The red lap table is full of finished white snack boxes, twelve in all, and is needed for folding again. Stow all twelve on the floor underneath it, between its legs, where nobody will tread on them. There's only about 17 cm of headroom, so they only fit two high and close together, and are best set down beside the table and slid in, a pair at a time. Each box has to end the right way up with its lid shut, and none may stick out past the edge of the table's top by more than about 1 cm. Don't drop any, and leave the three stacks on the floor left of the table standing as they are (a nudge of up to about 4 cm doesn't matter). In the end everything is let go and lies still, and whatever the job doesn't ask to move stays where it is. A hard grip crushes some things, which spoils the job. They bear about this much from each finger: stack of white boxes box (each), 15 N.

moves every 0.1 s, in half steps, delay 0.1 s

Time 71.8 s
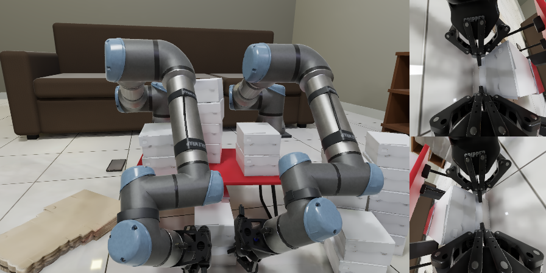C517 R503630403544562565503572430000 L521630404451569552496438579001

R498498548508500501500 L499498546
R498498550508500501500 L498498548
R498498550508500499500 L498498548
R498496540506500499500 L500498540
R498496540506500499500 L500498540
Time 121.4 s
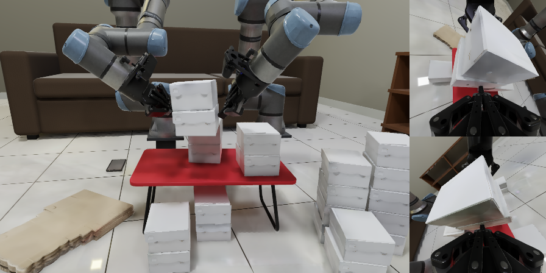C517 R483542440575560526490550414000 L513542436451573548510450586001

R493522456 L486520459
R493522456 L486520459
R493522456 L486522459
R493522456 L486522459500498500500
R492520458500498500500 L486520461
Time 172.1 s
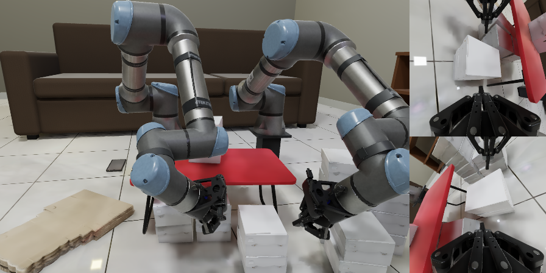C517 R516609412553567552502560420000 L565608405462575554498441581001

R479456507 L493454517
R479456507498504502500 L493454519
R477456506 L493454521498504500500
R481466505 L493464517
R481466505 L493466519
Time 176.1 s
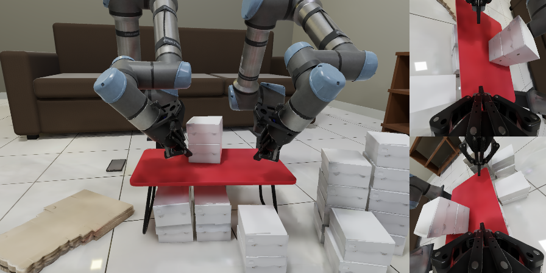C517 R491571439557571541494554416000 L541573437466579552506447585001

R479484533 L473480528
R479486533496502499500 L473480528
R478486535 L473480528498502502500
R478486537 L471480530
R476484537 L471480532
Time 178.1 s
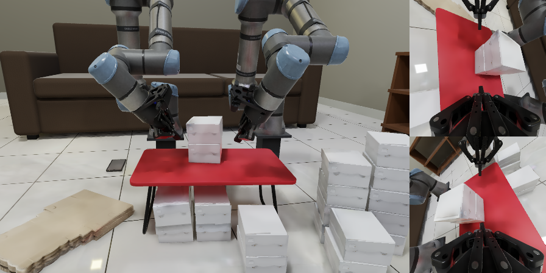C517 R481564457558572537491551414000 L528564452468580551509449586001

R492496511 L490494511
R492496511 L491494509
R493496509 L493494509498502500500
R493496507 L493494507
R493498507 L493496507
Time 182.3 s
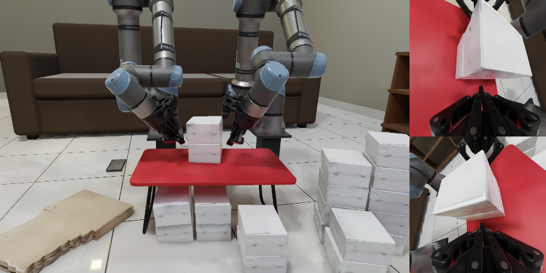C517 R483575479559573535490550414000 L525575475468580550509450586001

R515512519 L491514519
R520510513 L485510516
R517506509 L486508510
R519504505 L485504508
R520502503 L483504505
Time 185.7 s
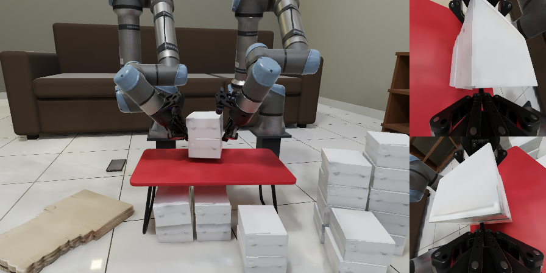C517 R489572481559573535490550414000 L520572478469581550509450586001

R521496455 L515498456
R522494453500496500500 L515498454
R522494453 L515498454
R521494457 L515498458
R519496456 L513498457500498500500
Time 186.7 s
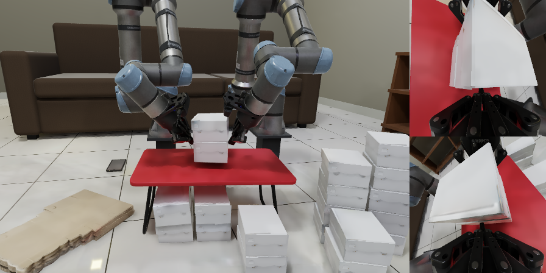C517 R494571468558573537491550414000 L525571465468581550508450586001

R522496453 L515498454
R521496457 L513500457502498502500
R521496457500496498500 L513500457
R521496457 L515500458
R521496455 L515500456
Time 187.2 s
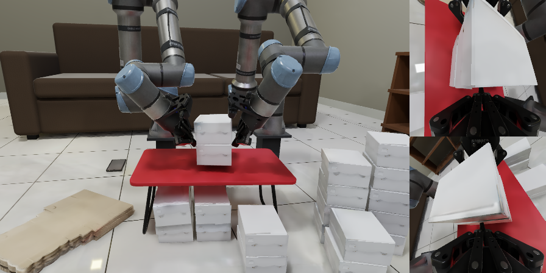C517 R496571462558573537492550414000 L528571459467580549507450586001

R522496453 L515498456500498500500
R522496453 L515498454
R524496453 L515498454500496500500
R524496453500498500500 L515500454
R521496457 L515500458
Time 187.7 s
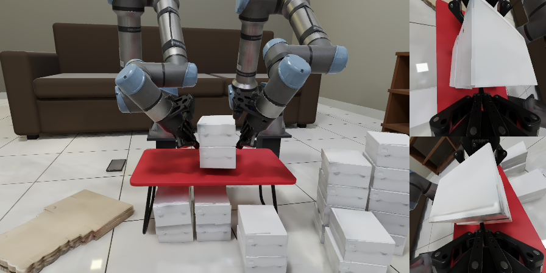C517 R498571455558573538493550414000 L530570453467580549506450586001

R521496457 L515500458
R521498457 L515500458
R521498455500496500500 L515500456
R522498453 L515500456
R522498453 L515500456500498502500
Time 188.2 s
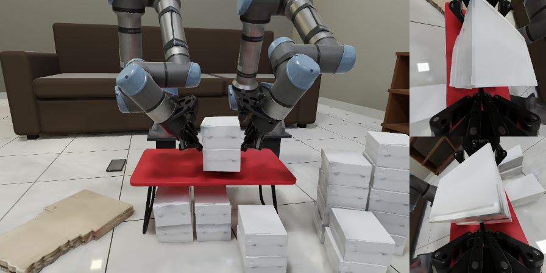C517 R501570448557573538494550414000 L533570446466580549505450586001

R522498453 L515500454
R524498453 L515500454
R521498457 L513500457
R521498457 L513500457500496500500
R521498457500498500500 L513500457
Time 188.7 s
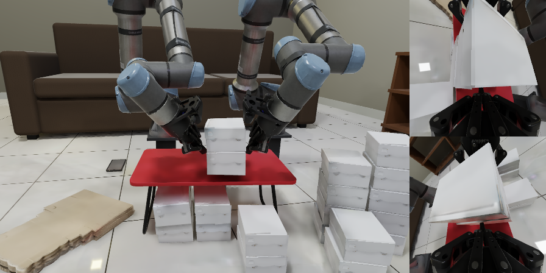C517 R503570442557573539495550414000 L535570440465580548505450587001

R521498455 L515502458
R523500455 L515502456
R524500453500496498500 L515502456
R524500453 L515502454
R524500453 L515502454
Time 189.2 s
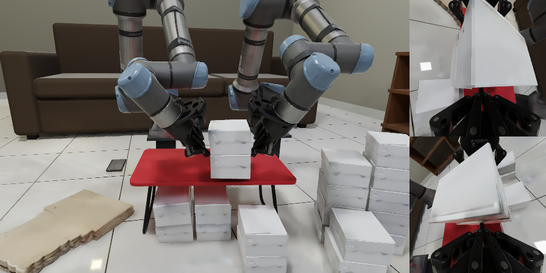C517 R506570435556573539495550414000 L537570434465581548504450587001

R521500459 L513502457502498502500
R523500459 L514504460
R523502459 L514506460
R523504457500496500500 L515508458500496502500
R523504455 L515508456
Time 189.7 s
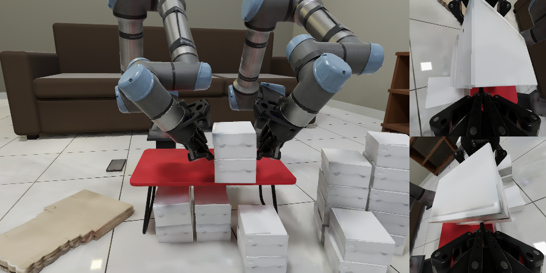C517 R508570428556573540496550414000 L540570427465580548503450586001

R524506453 L515508454
R524506453 L513508454
R524506453 L513508454
R521506459 L513508457
R521508459 L513510459500498500500
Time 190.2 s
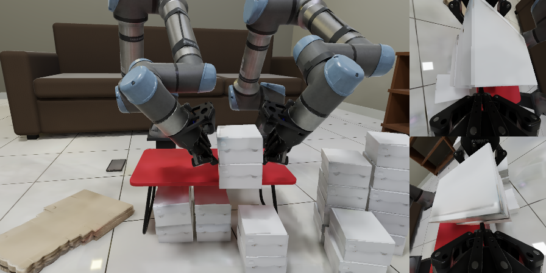C517 R511571422555573540497550413000 L542571421464580547502450587001

R521510459500496500500 L513512459
R523512457 L513514457
R523512457 L515514458
R523512455 L515516456502498500500
R523512455 L515516456
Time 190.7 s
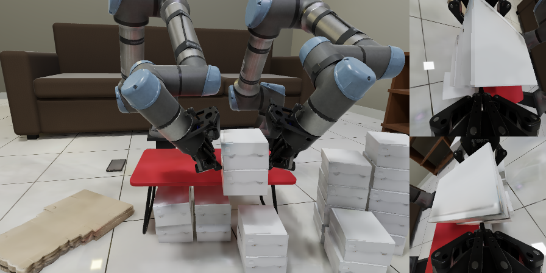C517 R513573415555573541498550413000 L545572415464581547502450587001

R523512455 L515516456502496500500
R523512459 L512514461
R522514461500496498500 L512516461
R522514461 L512516461
R523516459 L513518459
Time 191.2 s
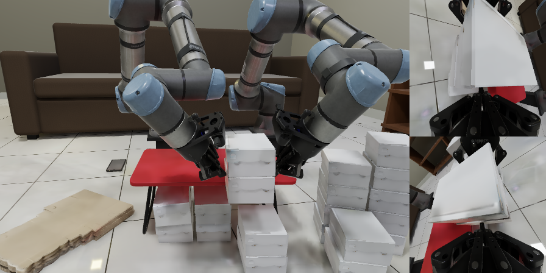C517 R515575409555573541499550413000 L547574409463580547500450586001

R523516459 L513520457
R525516457 L515520458500498502500
R525518457 L515520458
R525518457 L515520458
R522516461500498500500 L512520461
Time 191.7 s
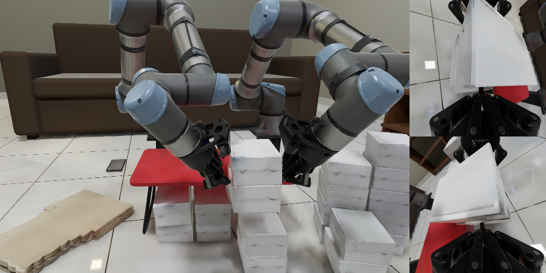C517 R518577402554573542500550413000 L549576402463580546500450587001

R522516461 L512520461500498500500
R522518461 L512522461
R522518461500496500500 L512522461500496500500
R523520459 L513524459
R523520459 L513524459
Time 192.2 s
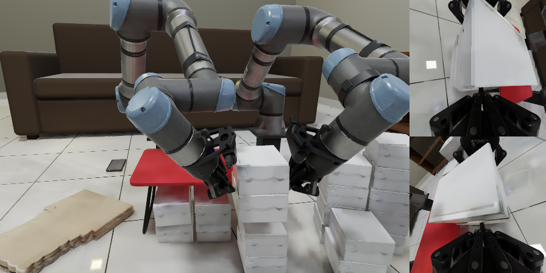C517 R520580396554573542500550413000 L551579397463581546499450587001

R523522459 L513524459
R523522459 L513524459
R522520463500496500500 L512522463
R522520463 L512522463502498502500
R522520463 L512522463
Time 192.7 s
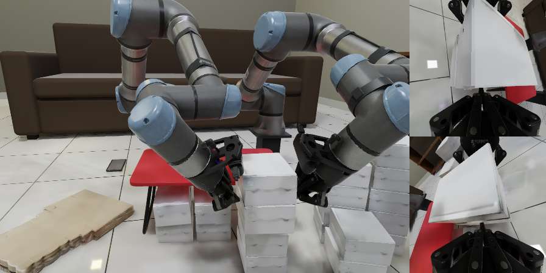C517 R522583390554573543501550413000 L554582391462581546498450587001

R522522463 L512524461
R522524461 L512526461500496502500
R522524461 L513526459
R522524461500496498500 L513526459
R522524461 L513526459
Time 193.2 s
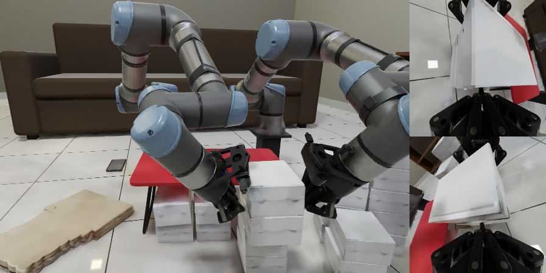C517 R524586384553573543502550413000 L556585385461580545497450587001

R522522465 L510524463
R522522465 L512526465
R522524465 L512526465
R524524465 L512528463500498500500
R524526463 L512528463
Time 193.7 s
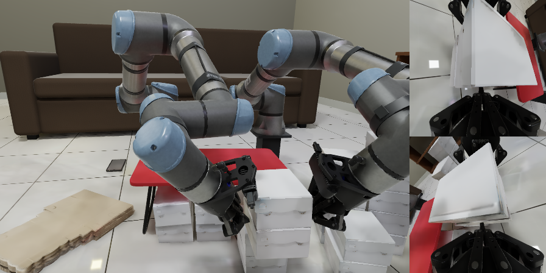C517 R526589378553573544503550413000 L558588380461580545497450587001

R524526463500498500500 L512530461
R524526463 L512530461502496500500
R521522469 L509526469
R521526473 L508530473
R518532477500496500500 L506534477
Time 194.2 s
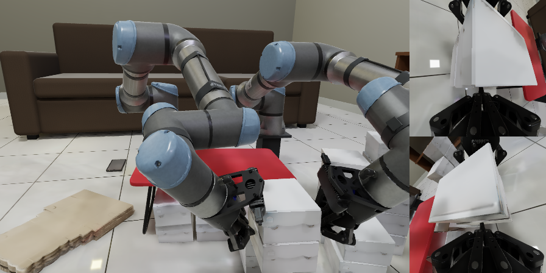C517 R529593373553573544504550413000 L560592374461580544496450587001

R517532482 L505534481
R514538488 L502540486
R513542494 L501544492
R511546498 L499548496
R510548500 L498552498
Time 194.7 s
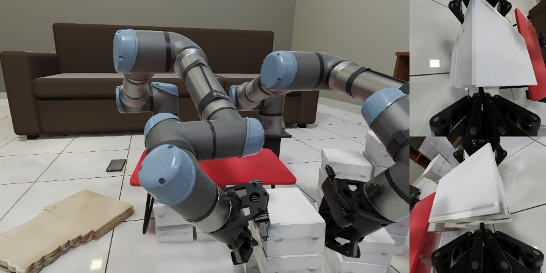C517 R530597370552573545504550413000 L561597372460580545495450586001

R510550500 L498554498
R510550502 L498556500
R510552502 L498556500
R510544502 L496550499
R510544502 L496548501
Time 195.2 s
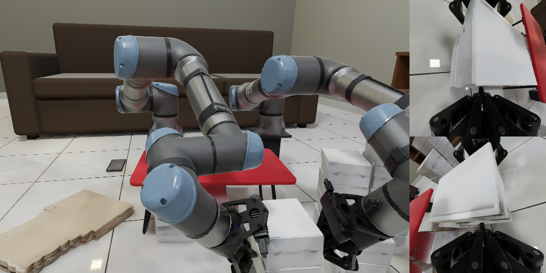C517 R530605370552573545505550413000 L561604371460580544495450586001

R510544504 L496550501
R510548504 L496552501
R510550504 L496554501
R510550504 L498556502
R510552504 L497556504
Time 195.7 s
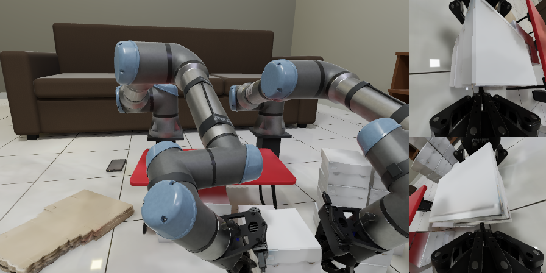C517 R530611370552573545505550413000 L561610371460580544495450586001

R510552504 L497556504
R510544504 L497548504
R510544504 L495548503
R510544504 L495550503
R510546504 L495552503
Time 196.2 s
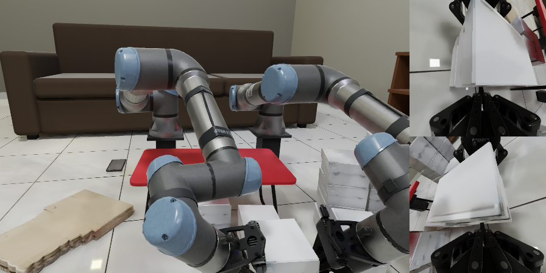C517 R530618370552573545505550413000 L561617372460580544495450586001

R509550506 L495554503
R509550506 L495556503
R509546506 L495550503
R509542509 L496548510
R508540515 L496544514
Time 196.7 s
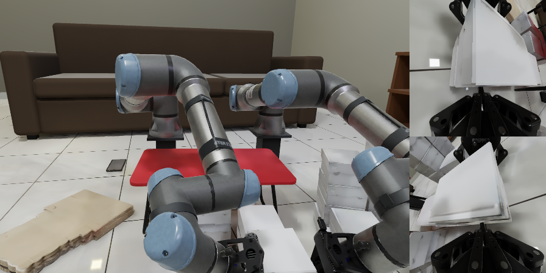C517 R530625370552573545505550413000 L561624372460580544495450586001

R508534526 L496538524
R507528535 L495534534
R508522536 L495524534
R508512540 L496512536
R508504542 L496506540
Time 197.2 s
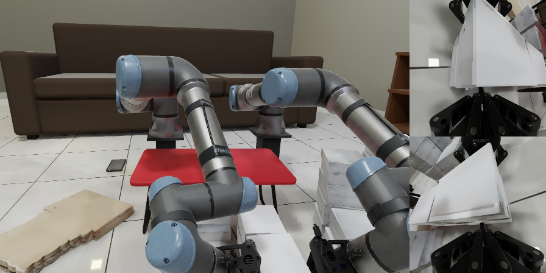C517 R529631374552573545505550414000 L561630376460580545495449586001

R509500546 L497502544
R508498550 L497500546
R508496550 L496500548
R508496552 L496500548
R506496550 L496500548
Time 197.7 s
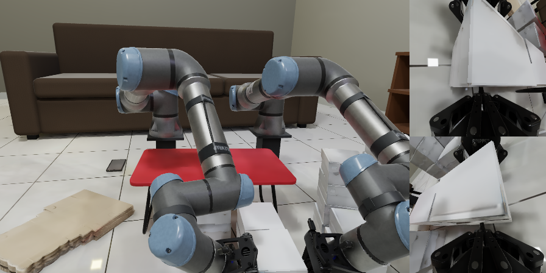C517 R529631380552573545505550413000 L561631382460580545495449586001

R507496544 L495500542
R508496542 L496500540
R508496540 L496500538
R508496538 L496500536
R508496536 L497500534
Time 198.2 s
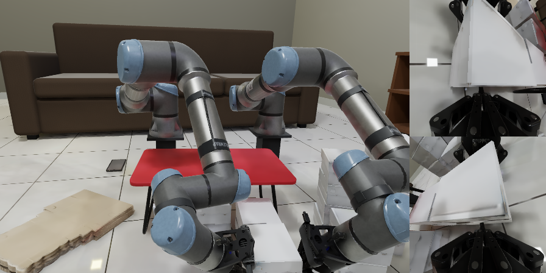C517 R529632387552573545505550414000 L560631389460580545495449586001

R509496534 L497500530
R507496530 L498500528
R508496528 L496500526
R508496524 L497498522
R509496522 L497498520
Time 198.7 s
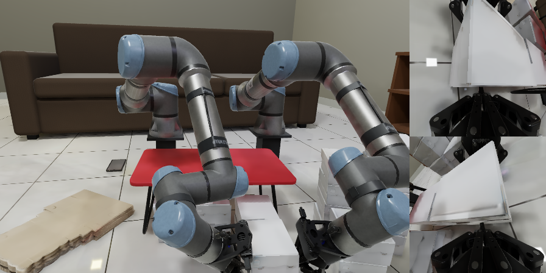C517 R529632392552573545505550413000 L560631393460580545495449586001

R509496520 L497498518
R509496518 L497500516
R509496518 L497500516
R508496515 L498500514
R508496513 L498500512
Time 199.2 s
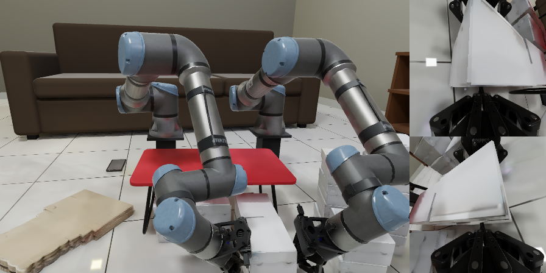C517 R528632395552573545505550413000 L560631396460580545495449586001

R508496511 L498500510
R508496511 L498500510
R509496509 L499500508
R509496509 L499500508
R509496509 L499498508
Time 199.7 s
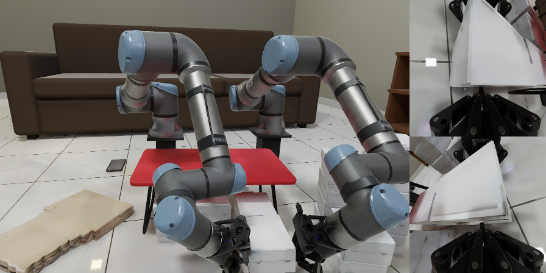C517 R528632396552573545505550414000 L560631398460580545495449586001

R509496509 L499498508
R509496509 L497498508
R509496507 L497500506
R509496507 L497500506
R509496507 L497500506
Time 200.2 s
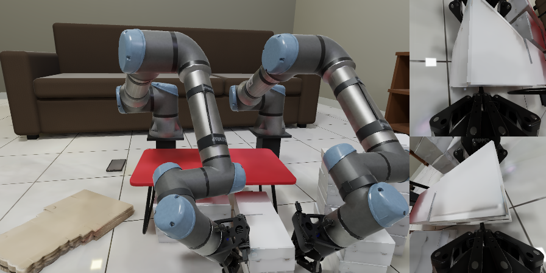C517 R528632398552573545505550414000 L560631399460580545495449586001

R509496507 L497500506
R509496507 L499500506
R509496506 L497500504
R509496506
R510496504
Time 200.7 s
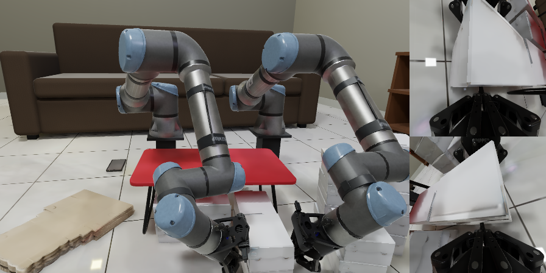C517 R528632398552573545505550414000 L560631400460580545495449586001

R510494502
R510494502
R510494502
R510496502
R510496502
R510496502
R510496502
R510496502
R510496502
R510496502
R499494496 L511498496
R487494492 L521498493
R485494492 L524496492
R481494479504500499500 L525498482498498502500
R480496471 L524500474499498504500
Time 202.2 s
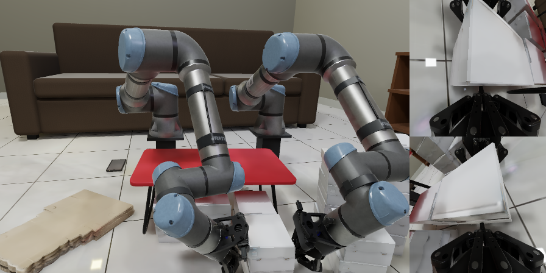C517 R528631398552573545505550414000 L561630400460580545495450586001

R485498467506502499500 L521502471
R490502464508502499500 L516504464499496506500
R492502460510502500500 L513504459499496506500
R495502457510502500500 L511504455499496508500
R497502455510502500500 L510504453501496508500
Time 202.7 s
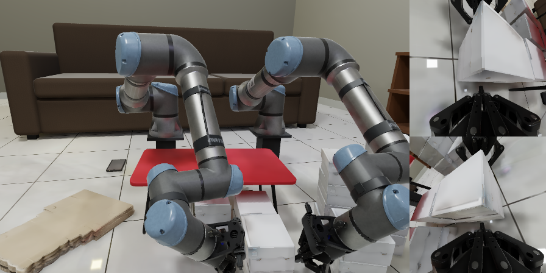C517 R525630393553571547505553415000 L564630395458579543495450586001

R497502453510502500500 L508504451501496508500
R499502453510502500500 L508504451501496508500
R500502451510502500500 L508504451501496508500
R499504457510500500500 L507504455499496508500
R503502458510500500500 L505504456499496508500
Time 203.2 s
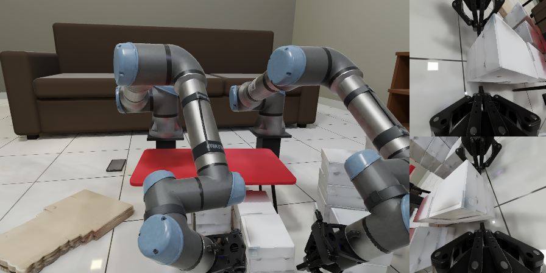C517 R525630386553568550504557418000 L564630388453577543495450586001

R505502456510500500500 L503504456499496508500
R507502457512502498500 L499504453501496508500
R508502463510502500500 L498504459501496506500
R514502466510502500500 L492504460501496508500
R519502467510502500500 L486504463501494508500
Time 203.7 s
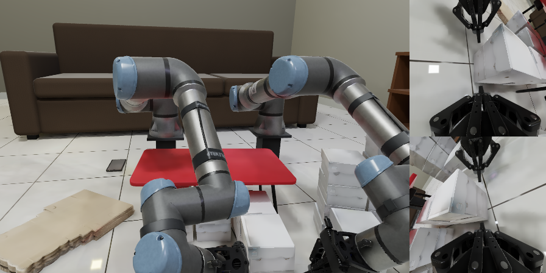C517 R526630379554565553504561421000 L564630381450576541496450586001

R526502466512502500500 L482504463498494510500
R525502472510502500500 L481504469499496508500
R532500477512502498500 L474502474499496508500
R537500484512502498500 L467502481500496510500
R532500489511500498500 L472502487501496508500
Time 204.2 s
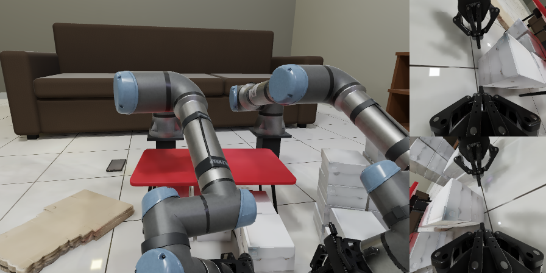C517 R529630374555562556503565424000 L562630376445574540496450587001

R537500498512502500500 L466502495501496508500
R540500506514502500500 L463504502501496508500
R543500511514502500500 L461504506500494510500
R533500523514502500500 L467504519503496507500
R523502532512500500500 L477500529504498503500
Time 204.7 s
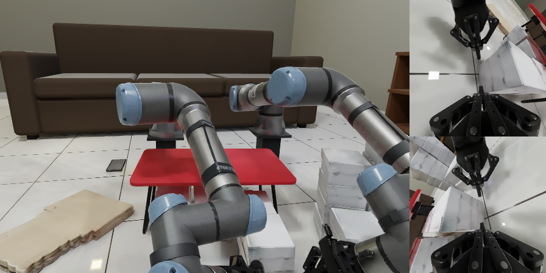C517 R534630374556558559503570429000 L556630375441571539496449586001

R513502543510500500500 L486498536506502499500
R507504548510500500500 L491498543509502495500
R504498549508500499500 L497500546509504495500
R502498549508500499500 L498500548511504494500
R502498551506500501500 L498500548511504494500
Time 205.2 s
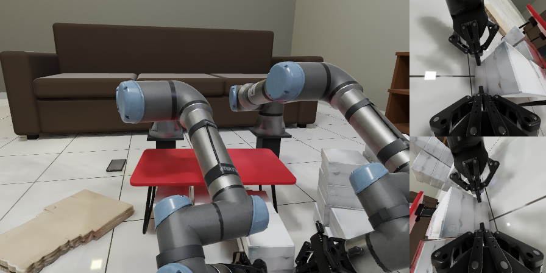C517 R536630380556554562503574433000 L554630381441569541496446584001

R501498543 L499500542509504495500
R501498543506500501500 L499498542509504495500
R501498545506500501500 L499498542509504495500
R503498547508500501500 L499498544511504496500
R502498549508500499500 L499500546511504494500
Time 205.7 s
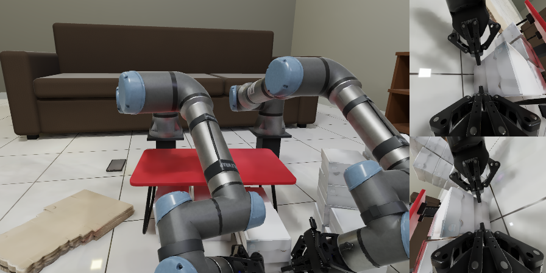C517 R535630386556553564503576435000 L554630388444569546496442582001

R502498551508500499500 L498500548511504494500
R502498551508500499500 L498500550511504494500
R500498551506498501500 L498500550511504494500
R501498543 L499500542509504495500
R501498543506498501500 L499500542509504495500
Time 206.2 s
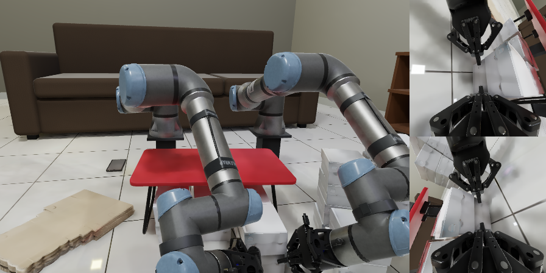C517 R535630394556550566503579438000 L553630395447567551496438578001

R501498545 L499498542509504495500
R501498547506500499500 L499498544509504495500
R500498549506500499500 L498498548511506496500
R500498551508500499500 L498500548511506496500
R500500551508500501500 L498500550511506496500
